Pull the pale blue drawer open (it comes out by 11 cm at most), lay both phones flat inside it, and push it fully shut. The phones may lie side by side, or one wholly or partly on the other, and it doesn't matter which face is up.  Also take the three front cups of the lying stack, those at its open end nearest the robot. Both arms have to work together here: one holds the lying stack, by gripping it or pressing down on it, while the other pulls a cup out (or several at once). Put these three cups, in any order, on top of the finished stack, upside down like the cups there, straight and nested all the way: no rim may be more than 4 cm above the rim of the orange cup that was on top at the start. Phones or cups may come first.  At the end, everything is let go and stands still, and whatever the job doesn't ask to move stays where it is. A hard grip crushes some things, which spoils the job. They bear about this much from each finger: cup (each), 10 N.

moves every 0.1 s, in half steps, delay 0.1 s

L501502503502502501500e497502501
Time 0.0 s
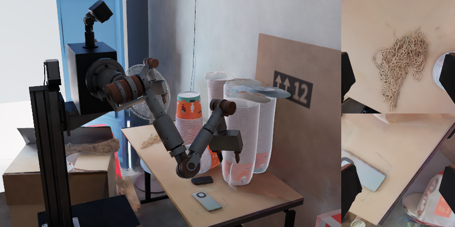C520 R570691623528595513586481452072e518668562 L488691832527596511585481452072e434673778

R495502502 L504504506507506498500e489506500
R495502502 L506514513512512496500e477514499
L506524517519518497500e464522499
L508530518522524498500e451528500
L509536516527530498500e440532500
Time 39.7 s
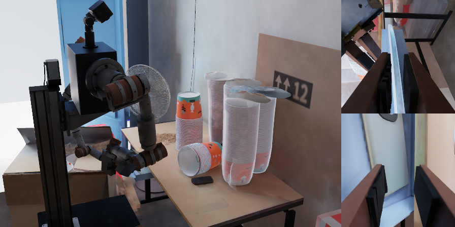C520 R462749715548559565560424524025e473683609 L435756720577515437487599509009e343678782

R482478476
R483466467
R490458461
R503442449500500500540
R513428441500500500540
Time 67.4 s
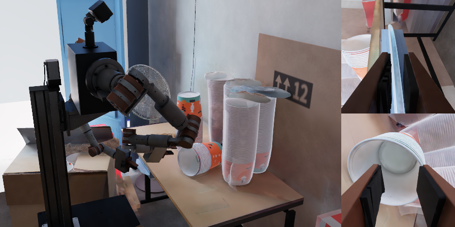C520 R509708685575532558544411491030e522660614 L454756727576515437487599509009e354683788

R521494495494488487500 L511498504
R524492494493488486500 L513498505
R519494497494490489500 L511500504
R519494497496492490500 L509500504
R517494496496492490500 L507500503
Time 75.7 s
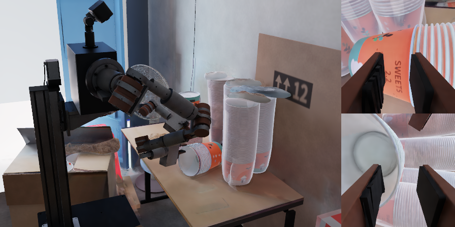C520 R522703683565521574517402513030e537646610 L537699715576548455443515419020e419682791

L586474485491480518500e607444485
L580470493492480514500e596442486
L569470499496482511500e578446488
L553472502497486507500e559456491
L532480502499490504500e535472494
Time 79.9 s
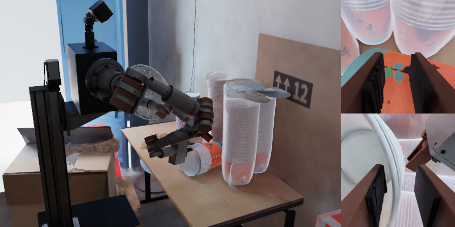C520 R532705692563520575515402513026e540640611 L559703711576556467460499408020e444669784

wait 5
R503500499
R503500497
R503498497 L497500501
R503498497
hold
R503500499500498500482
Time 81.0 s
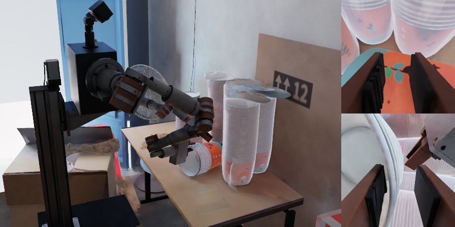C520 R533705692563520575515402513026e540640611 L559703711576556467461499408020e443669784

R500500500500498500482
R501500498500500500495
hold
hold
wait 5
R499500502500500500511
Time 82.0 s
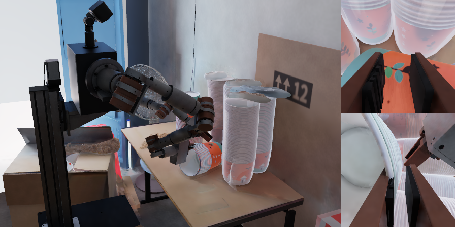C520 R534705692563519575515402513009e540639611 L559703711576556467461499408020e443669784

R500500500500500500511
hold
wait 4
R496500499
R495500496
hold
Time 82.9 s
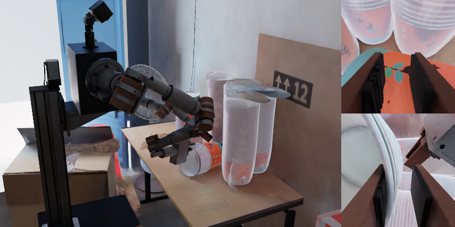C520 R534705692563520575515402513019e540639611 L559703711576556467461499408020e443669784

R500500500500500500489
R499500502500500500489
hold
hold
hold
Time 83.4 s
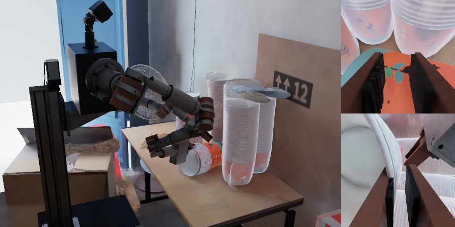C520 R533705692563519575515402513009e540639611 L559703711576556467460499408020e443669784

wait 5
R495498496
R492498493
R485498488
R481498484
R487498489
R485498488
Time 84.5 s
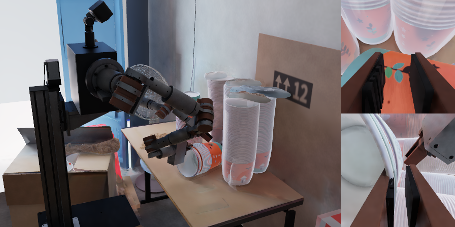C520 R531704689563520575515402513008e540641610 L559703711576556467460499408020e443669784

R481498484
R485500488
R485500488
R481498484
R482498486
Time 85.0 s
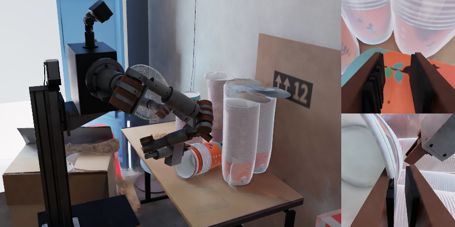C520 R527704685563520575515402513008e539642609 L559703711576556467460499408020e443669784

R482500486
R479500483
R478502480
R477502482
R477502482
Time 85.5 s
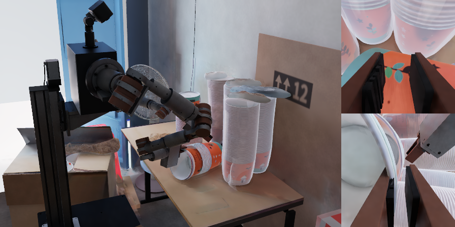C520 R522703681563520575515402513008e537645609 L559703711576556467460499408020e443669784

R477502482
R485502488
R485502488
R483500484
R480500486
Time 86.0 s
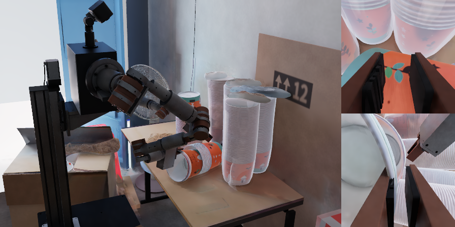C520 R517704676563520575515402513008e535648608 L559703711576556467460499408020e443669784

R485500490
R487502489
R485502488
R485502490
R487502490
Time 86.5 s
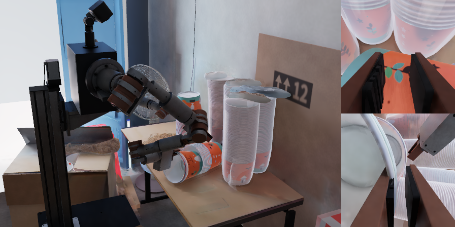C520 R513704673563520575515402513008e534651607 L559703711576556467460499408020e443669784

R488502491
R493500495
R493502495
R492502493e496502509
R492502493e496502511
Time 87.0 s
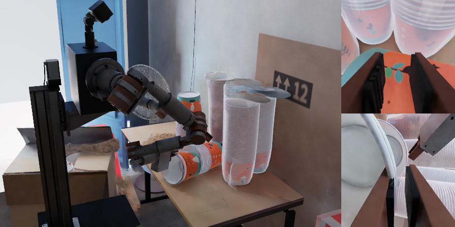C520 R511704671563520575515402513008e532653607 L559703711576556467460499408020e443669784

R493502497
R493502495
R493502495
R495502496
R496500499
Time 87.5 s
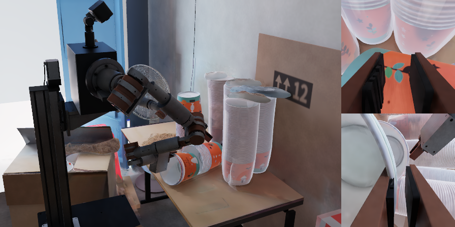C520 R509705670563520575515402513008e531653608 L559703711576556467460499408020e443669784

R496500499
R497502497
R495502496
R495502496
R496502499
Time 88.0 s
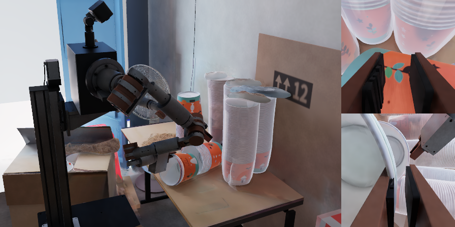C520 R508705669563520575515402513008e531654608 L559703711576556467460499408020e443669784

R496502499
R497500497
R497500497
R496502499
R495502496
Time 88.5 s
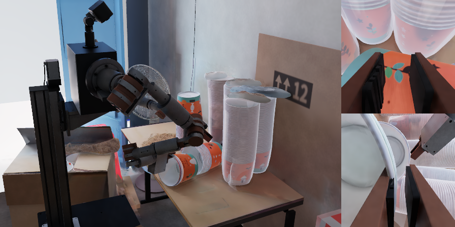C520 R507705668563520575515402513008e530655608 L559703711576556467460499408020e443669784

R495502496
Re498498510
Re500496511
hold
hold
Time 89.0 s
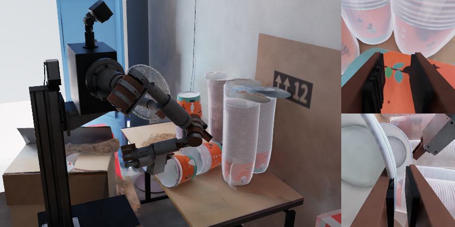C520 R506706667563521575516402514008e529656609 L559703711576556467460499408020e443669784

hold
R500500500500500500513
R500500500500500500513
hold
hold
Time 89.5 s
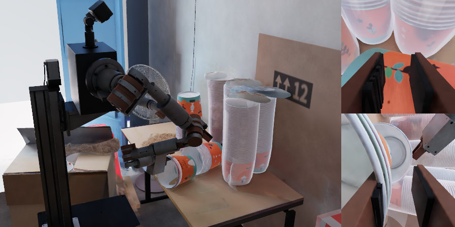C520 R506706668563521575516402514021e529656609 L559703711576556467460499408020e443669784

hold
hold
R492498493500500500540
R483496484500500500540
R477496482499500502531
R483498489499500502511
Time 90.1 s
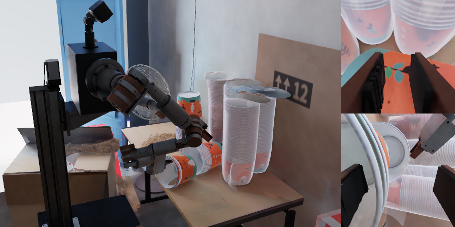C520 R505705666563520575515402513064e528657609 L559703711576556467460499408020e443669784

R485498488
R481496484
R477496482
R484498487
R508482475500490489500 L477482499493512491540
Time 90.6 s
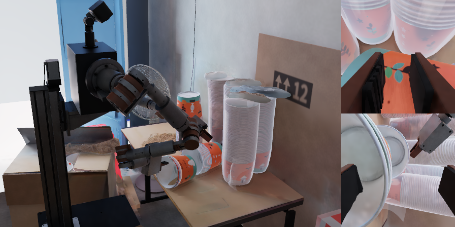C520 R500704662563520575516402513071e527659608 L559703711576556467460499408020e442670785

R527464459499478476500e542468469 L449462499486522481540
R536458454498476471500e554458461 L438464505485524479534
R536458452498476473500 L438464503485524479513e438530564
R536458452498476473500 L438464503485522479500e442524559
R536458452498476473500 L438460503482522480500
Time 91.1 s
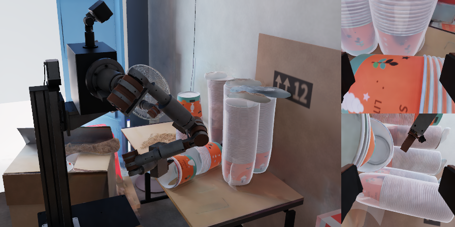C520 R506695652550509586493401515071e536651602 L545694711575538446442497418073e432675800

R536460452498476473500e549442457 L439462506485524479500
R536458452498476471500e548436450 L438462505485524479500
R537458450497478471500 L438462503484524481500
R536458452497476471500 L438462503485524479500
R522476472500486485500 L466480504494512489500
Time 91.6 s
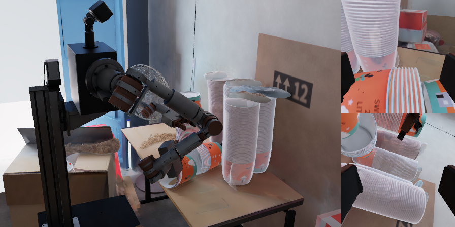C520 R515683639531500595466407512071e547636594 L529682711566512426425499434073e423675816

R507494492e508486486 L492498503
Re503496488
hold
hold
hold
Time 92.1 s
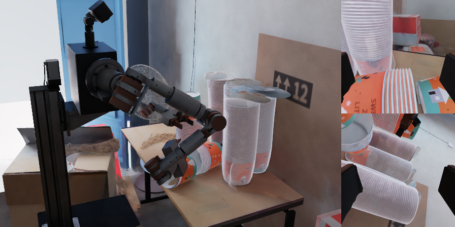C520 R517681637528499596461409510071e549631592 L526682712564510424423500436073e421675819

R500504500499498497500e500500500
R499514502498492488500e500500504
R496528505497482480500e499502508
R494542504496474473500e499504514
R497554503496468466500e497506518
R497564503497462460500e496508520
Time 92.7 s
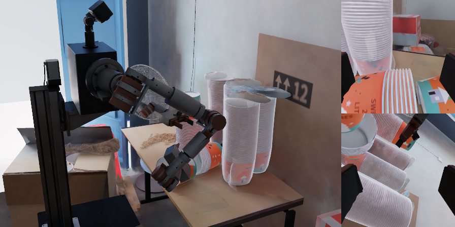C520 R517688638513498599444417505071e549632594 L526682712564510424423500436073e421675819

R499570502495456453500e495506524
R504572501496452451500e496506526
R509574504496452451500e494506526
R514572503498452450500e494508526
R520566504500452452500e492508525
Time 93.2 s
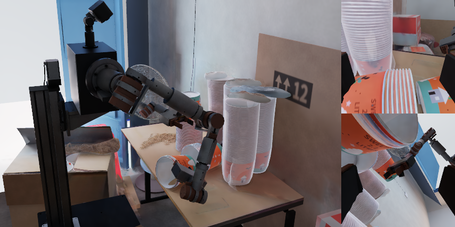C520 R518707638471505596417449478071e548633600 L526682712564510424423500436073e421675819

R522560504500456457500e493508523
R523552507502462462500e494506519
R522542509503468467500e493506517
R517530507501476475500e497502514
R509516504501486487500e499500508
